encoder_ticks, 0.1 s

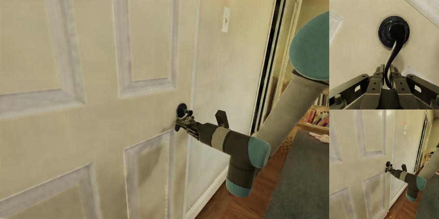R joints -184 -24 97 -253 -90 54, 758 76 103, 100 -7 1, -3 -58 -81, 9. Camera 418 568 353, 62 -72 -31, -75 -66 1
-51,1778,3147,-835,1027,2668,9

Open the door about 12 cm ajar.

-41,1763,3171,-841,1005,2724,0
